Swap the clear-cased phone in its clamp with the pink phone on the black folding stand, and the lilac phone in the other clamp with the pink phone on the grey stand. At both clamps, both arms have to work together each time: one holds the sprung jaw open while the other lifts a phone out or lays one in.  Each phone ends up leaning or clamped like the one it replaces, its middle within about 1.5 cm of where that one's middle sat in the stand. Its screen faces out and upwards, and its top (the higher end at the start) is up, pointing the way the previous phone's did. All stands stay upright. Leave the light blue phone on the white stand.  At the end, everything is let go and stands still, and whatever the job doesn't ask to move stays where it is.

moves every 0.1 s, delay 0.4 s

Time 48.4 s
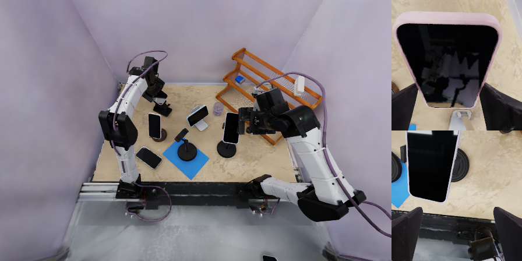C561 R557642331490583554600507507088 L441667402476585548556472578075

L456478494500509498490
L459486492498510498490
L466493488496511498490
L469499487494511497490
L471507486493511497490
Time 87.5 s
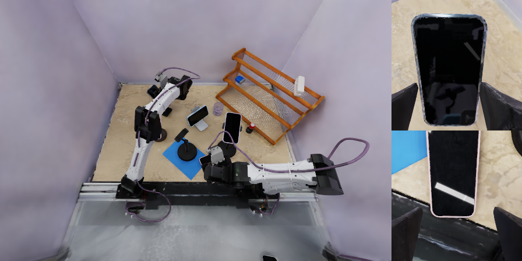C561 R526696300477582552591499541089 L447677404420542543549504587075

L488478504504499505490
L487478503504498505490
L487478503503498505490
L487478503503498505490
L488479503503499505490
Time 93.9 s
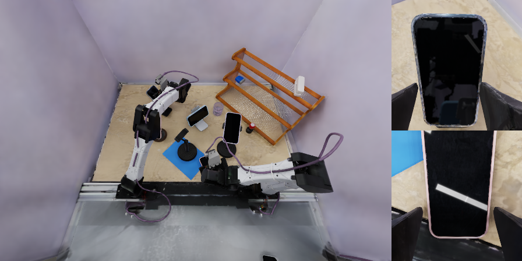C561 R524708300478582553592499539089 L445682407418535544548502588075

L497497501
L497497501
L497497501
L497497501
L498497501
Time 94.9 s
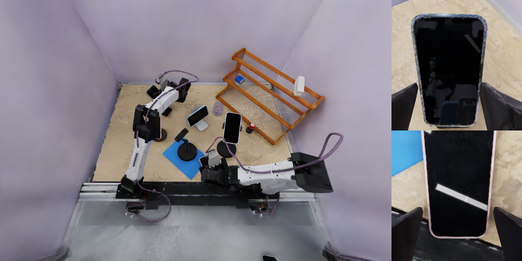C561 R524708300478582553592499539089 L444682407418535545549503587075

L500498500
L500498500
L500498500
L500498500
L500498500
L501498500501500502490
L502498499502499504490
L503498499504499508490
L504499498505499511490
L505501498505499512490
L505504498504499512490
L506508497502499510490
L508511497500500509490
L508514497499500509490
L507515497499500509490
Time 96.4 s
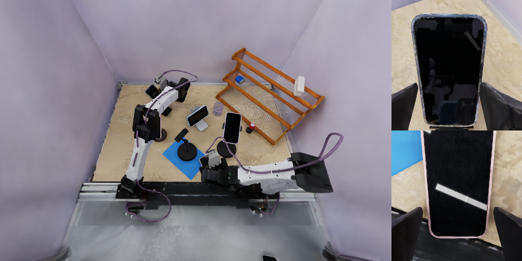C561 R524708300478582553592499539089 L443680408416532544547500588075

L506513497499501509490
L506512497499501508490
L505511497499501508490
L505511497499501508490
L505511497499501508490
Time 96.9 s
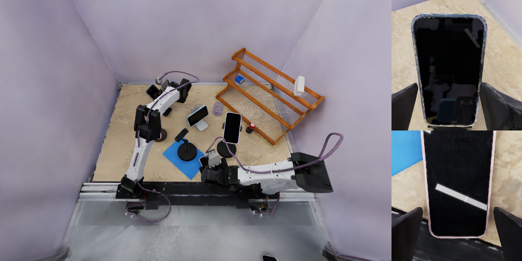C561 R524708300478582553592499539089 L444681408416530544546499589075

L505511497499501508490
L505511497498501508490
L503511498498500506490
L499509499498500504490
L498505499
L500504499
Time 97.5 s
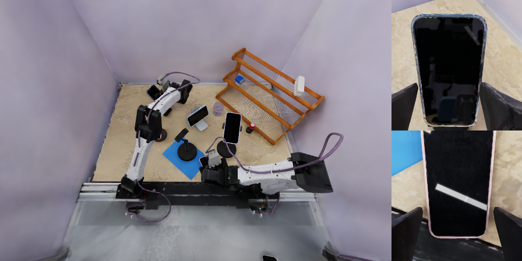C561 R524708300478582553592499539089 L445681407415527545547500588075

hold
hold
hold
hold
hold
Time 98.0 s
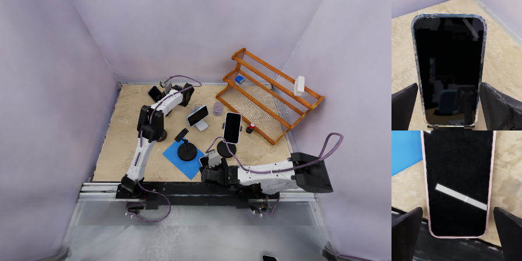C561 R524708300478582553592499539089 L445683407413522545546503589075

hold
R500501500
hold
R500501500500500500460 L502500499
R500501500500500500460 L503500498
R500501500500500500460 L504500498
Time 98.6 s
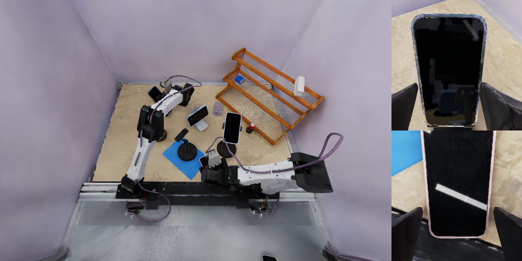C561 R524708300478582553592499539089 L445684407414523545547503588075

R499501500499500501460 L503500498
R498498501500500501460 L503500498
R496494502501500502460 L503499498
R495484502501500503490 L503499498
R494473503501500503490 L503499498
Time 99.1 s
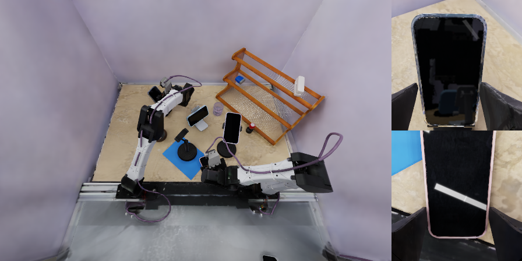C561 R524708300478582553592499539075 L446684407414524545547503588076

R496460499501497503490 L503499499501500500514
R498449495500494504490 L503499499501500501514
R501456494499494503490 L502499500501500501513
R507458490498491500490
R510460487498489498490 L499503502
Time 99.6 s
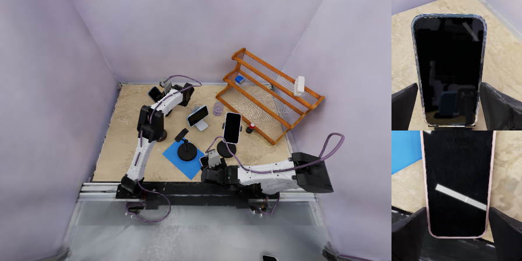C561 R524705300479582553592498539075 L446684406414526544547503588076

R511456483497486498490 L498504502
R507450485499486501490 L499501501
R504447488500487502490 L501496500
R503449491501487502490 L502491499
R494443496503487506490 L507479497502501500500
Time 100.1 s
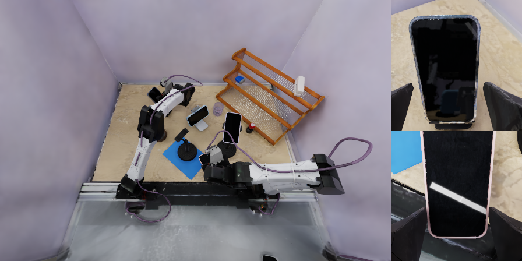C561 R524691297473582551589501547075 L447683406414526545547503588088

R486435501505487510490 L511470494501503500500
R475431510508486516490 L509455496503509498500
R467430518510485520490 L504441499505515495500
R463439529511484522490 L492427492505521494463
R469455525509487519490 L496427501510518491463
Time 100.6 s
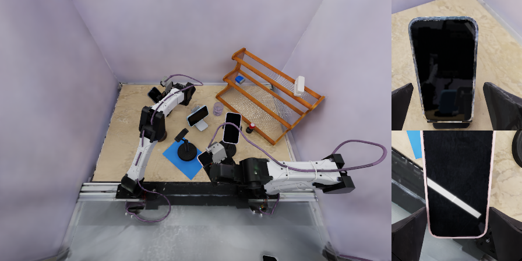C561 R524672294463580547581503559075 L448681406414526545547502588088

R463454528509485523490 L493427500510521492473
R462458528509484524490 L491446494506522496500
R461459533508483526490 L489463484501525500500
R464463535508485525490 L492464483502524500500
R468474527507485522490 L496463480504524501500
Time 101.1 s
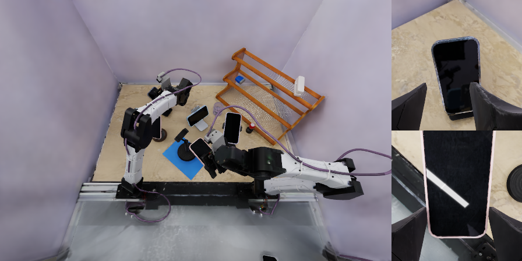C561 R516656302447570548572508569075 L448665400423527558561500580052

R471483520506485519490 L497465475504523502500
R473489518505486517490 L496472468503523504500
R476489513505488515490 L497479465501521505500
R479486509505490514490 L499483463501520505500
R481484504506492513490 L501488461500520506500
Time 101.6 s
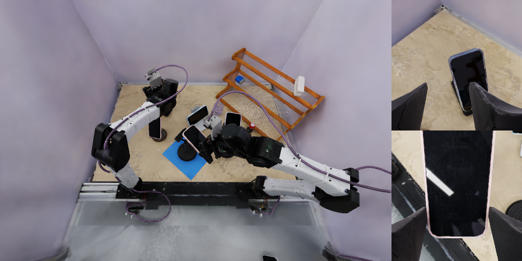C561 R510650314432558544563516576075 L443653390438527574577501564051

R483482503506493513490 L502493470500517505500
R486482504506495512490 L506494468501517505500
R488481504505496511490 L508494467501517505500
R489480504505496511490 L508498460501518506500
R489480504505497510490 L507496470501515505500
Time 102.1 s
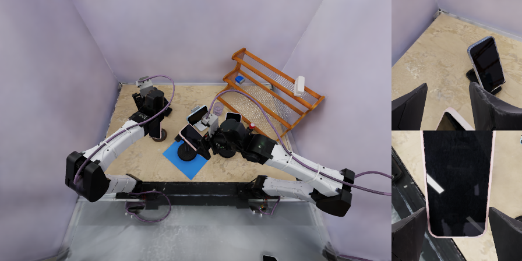C561 R506654318426555539557520580075 L438648374451525583587508549051

R489480504505497510490 L506498469501514505500
R490481503505497509490 L507503467499514507500
R491483503505498508490 L508509459497515509500
R494486503504499507490 L505506468498512507500
R496489502503499505490 L505505468499511506500
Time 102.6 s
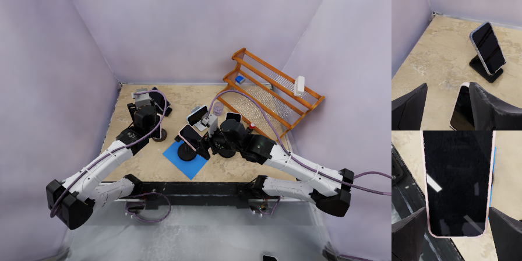C561 R505654318424553537554520581075 L438644359463520591593511535051

R498492501502500503490 L506510466498511507500
R500496501 L510516459497514509500
L514515456497516510500
L512514457497516510500
L511517460496514511500
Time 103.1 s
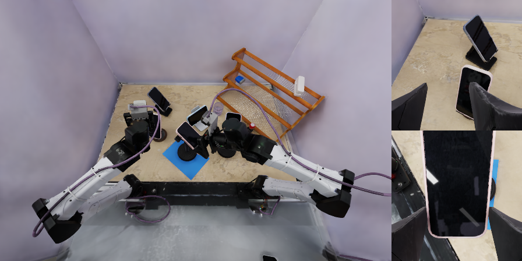C561 R503650319420546538551521583075 L441644346476519595596516521051

L512519460496514510500
L512516460498514509500
L508510468499511506500
L510510471501511507500
L511514473502513508500
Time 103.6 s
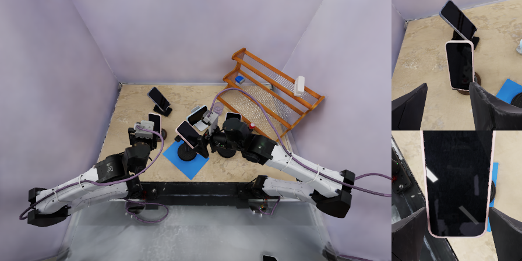C561 R503649319419546538551521583075 L449647330498520598597526497051

L521511476503516505500
L526508481503518500500
L522503490503513496500
L522506497506515498500
L525507500508518501500
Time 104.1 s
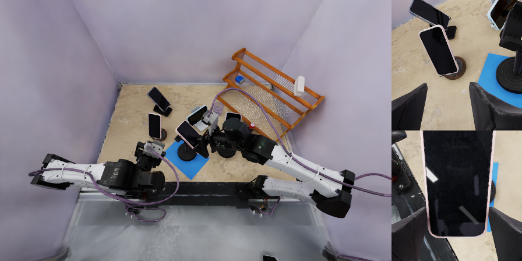C561 R503649319419546538551521583075 L458652316520524595588538472051

L523506501508516503500
L526501502507515502500
L526498503506514502500
L525502503505514501500
L522501502505514500500
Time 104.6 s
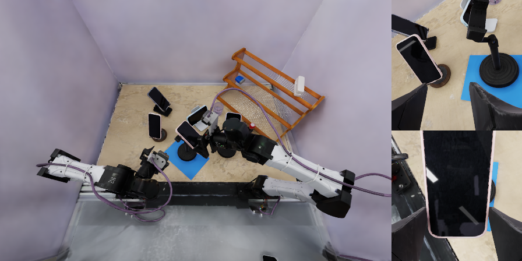C561 R503650319420546538551521583075 L464657313539519590581540457051

L522500501504514499500
L521500501504514498500
L521500501504513498500
L520500500503512497500
L517499498503511497500
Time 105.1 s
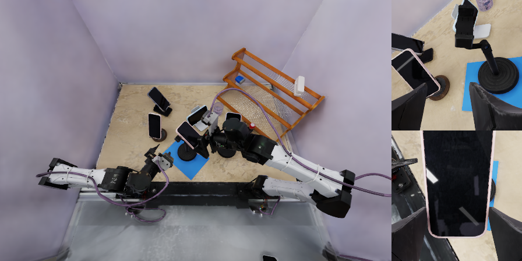C561 R503650319420546537551521583075 L468657315546515588575545453051

L514498497502509496500
L511498497501507496500
L510498498501506496500
L509498498501505497500
L508498498501504497500
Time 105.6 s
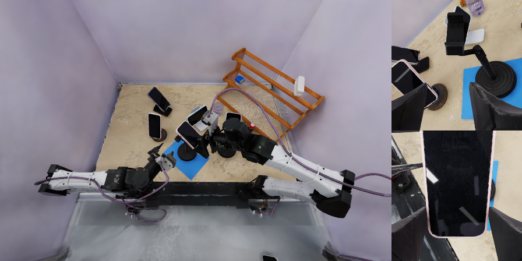C561 R503650319420546538551521583075 L471658317552514584571548448051

L507499498501504497500
L505498499500503497500
L503498499500502497500
L501497500
hold
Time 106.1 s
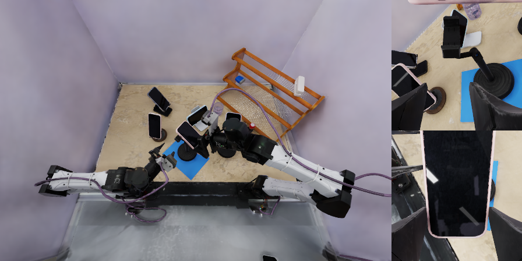C561 R503650319420546538551521583075 L473658316555513583569548447051

hold
hold
hold
L502502504
L504502507
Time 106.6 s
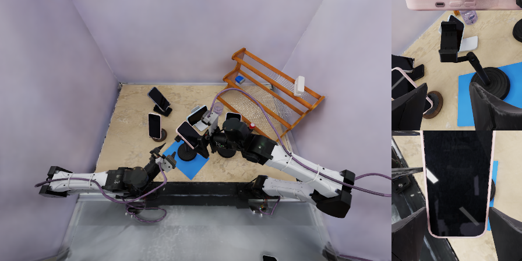C561 R503650319420546538551521583075 L474657316557511581570546445051

L507503513500499501500
L511504515
L514505514500501501500
L514503508
L513500505
L511498505
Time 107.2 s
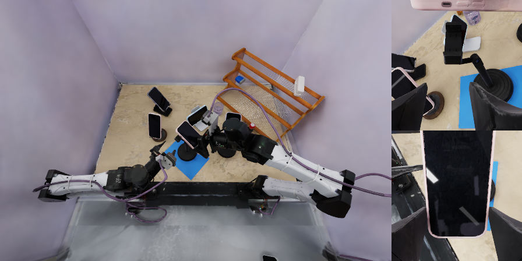C561 R503650319420546538551521583075 L474658320554511583572546447051

L510499507
L509501508
L509502505
L508501505
L507500504
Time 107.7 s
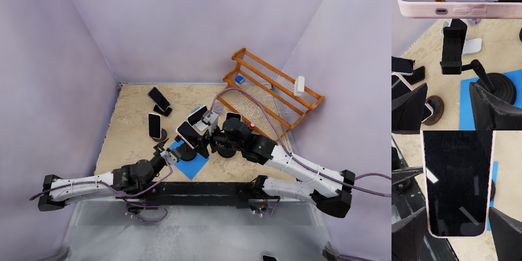C561 R503650319420546538551521583075 L477659323555511583571546447051

L506500504
L505500502
L504500501
L503500500
L502500501
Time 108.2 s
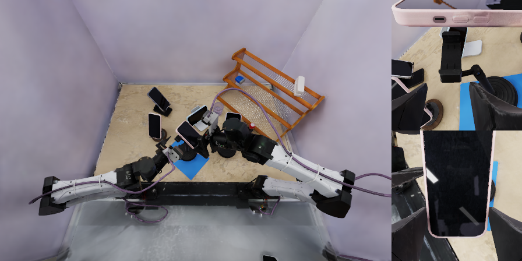C561 R503650319420546538551521583075 L479659325555511583571546446051

hold
hold
hold
hold
hold
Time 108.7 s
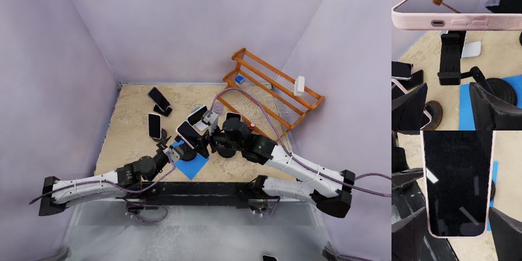C561 R503650319420546538551521583075 L480659325556511582570546446051

hold
R497503498 L500501501
R494505497 L500501502
R486512494500499501490 L500502502
R479517492499498502490 L500502501
R480519494
R480525498496499501490
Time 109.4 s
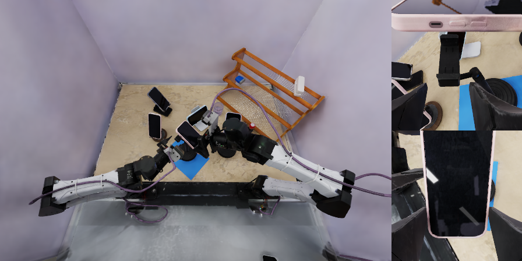C561 R503650319420546538551521583075 L480659326556511582570546446051

R483527501495499501490
R484524501495499501490
R485520502494498502490 L500501500500499501460
R487517503494497502490 L500500500500499501460
R488514504493496503490 L500500500500499500460
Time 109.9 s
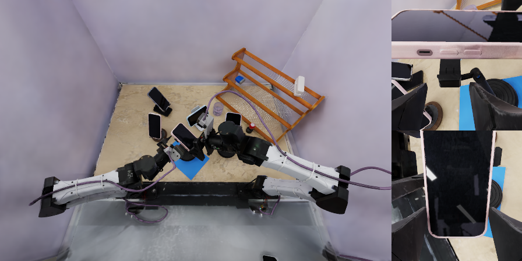C561 R497651317418544536549522585075 L480659326556511582570546446051

R490513503494496503490 L500500500500500500474
R492513505494497503490 L500500500500500500474
R493512504494496503490 L500500500500500500474
R494512502495496502490
R495513501495497501490
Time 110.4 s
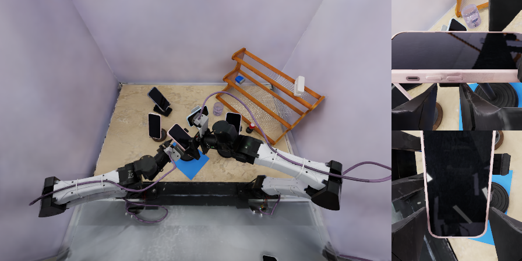C561 R493655319416544533547526585075 L480660326556511582570546446026

R496512499495497501490
R496511499496497501490
R497511499496498501490
R498512499497499500490
R498512498497499500490
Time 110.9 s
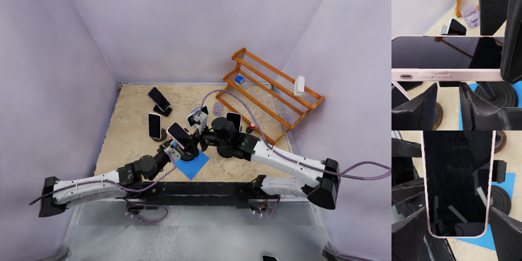C561 R492655321414542530544529585075 L480660326556511582570546446026

R498513498497499500490
R499513498497499499490
R500512498497499499490
R501507499
hold
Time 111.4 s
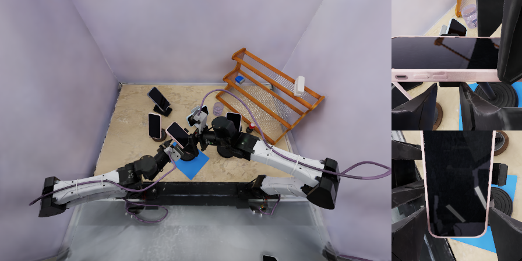C561 R491655321414541529543531585075 L480660326556511582570546446026

hold
hold
hold
R502502502
R504502504
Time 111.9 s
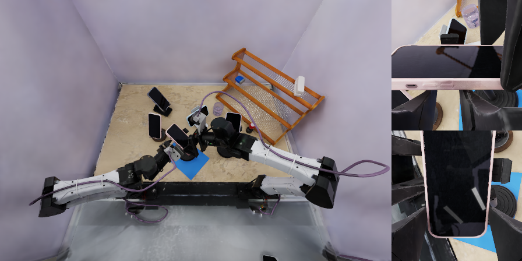C561 R491658321413542527542533585075 L480660326556511582570546446026

R505502505 L500500499
R506502507 L499500498
R506503507501501498490 L497500496
R506503507502502497490 L495500495
R505503506503503496490 L493500492
R505504506504503495490 L492500491
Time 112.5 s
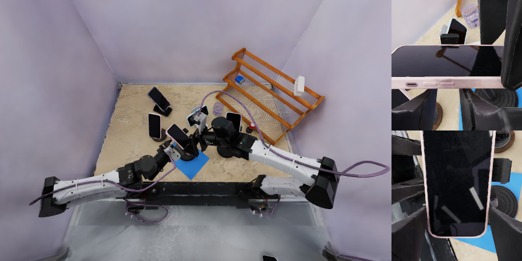C561 R491657321412541525541534585075 L480660326556511582571546446026

R505504507504503495490 L493500492
R506504507504504495490 L495501495
R506504509504505495490 L497501497
R507504510504505495490 L498500498
R507504510504505495490 L498500498
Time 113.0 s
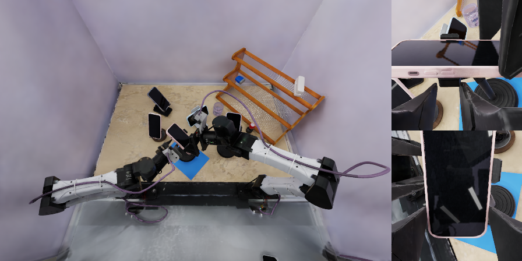C561 R491657321412541524539534585075 L478660324556511582570546446026

R506504510503505495490 L498501498
R506503510503506496490 L498500498
R506503510502506496490 L498500499
R506503509501506497490
R506502509500505497490
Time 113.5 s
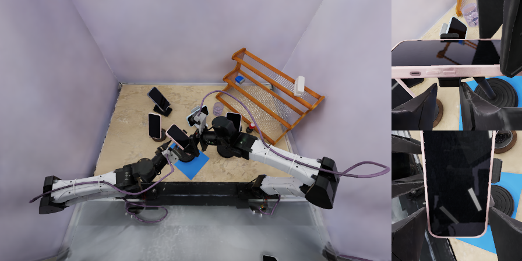C561 R491657321412541524539533586075 L478660324556511582570547446026

R505502508500505498490
R505502508500505498490
R504502507500504499490
R504502507500504499490
R503502506500504499490
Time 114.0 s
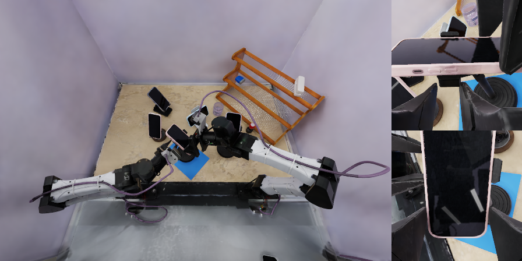C561 R491658321413542525540531586075 L478660323556511582570546446026

R503502506500504499490
R503502506500503499490
R503502505500503499490
R503502505500503499490
R503502505500503499490
R503502505
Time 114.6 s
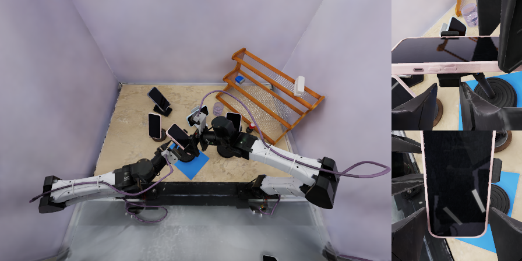C561 R492658321413543526541531586075 L478659323556511582570546446026

R503502505
R503502505
R503502505
R503502505
R503502505
R503502505
R503502505501503499490 L498501497
R503502505502504498490 L496501495
R503503505502504498490 L494501493
R503503506502504498490 L492501492
R503503506503504497490 L492501492
R503503506503504497490 L492502492
R503503506503504497490 L494502494
R503503506502503498490 L496502497
R503503505502503498490 L497502499
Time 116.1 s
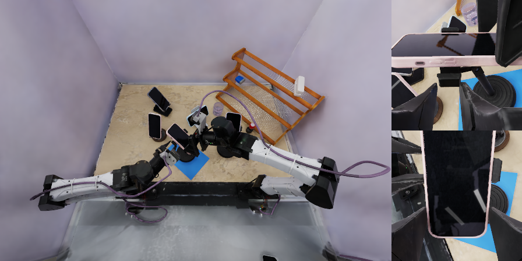C561 R492658322414543527542530586075 L476659322556511582571546446026

R503503505502503498490 L498502499
R503503505502503499490 L498502499
R503503505502503499490 L498502500
R503503505501503499490 L498502500
R503503505501503499490 L499502500
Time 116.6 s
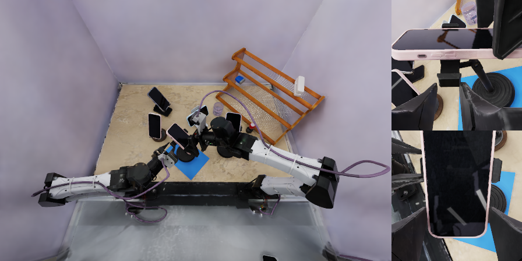C561 R492658322415544529544528586075 L475659320556510582570546446026

R503503505501502499490 L499502500
R503503505501502499490 L499502500
R503503505 L499502500
R503503505501502499490 L499502501
R503503505 L499502501
